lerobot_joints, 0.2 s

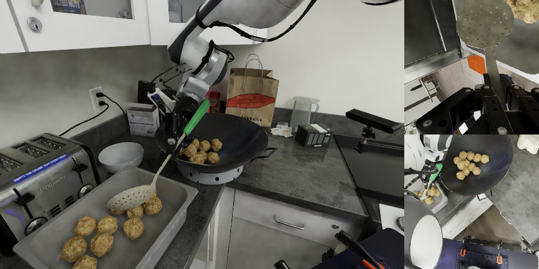R joints 0 34 9 -95 35 84 142, 474 236 215, -66 55 -51, 20 -53 -82, 17. Camera 47 362 492, 80 -39 -46, -44 -90 1
{"j1.pos": -0.1, "j2.pos": 34.3, "j3.pos": 8.9, "j4.pos": -95.2, "j5.pos": 34.8, "j6.pos": 84.4, "j7.pos": 142.0, "grip.pos": 19}

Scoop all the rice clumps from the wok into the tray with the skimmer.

{"j1.pos": 0.5, "j2.pos": 37.1, "j3.pos": 9.0, "j4.pos": -89.9, "j5.pos": 37.9, "j6.pos": 79.1, "j7.pos": 152.8, "grip.pos": 0}
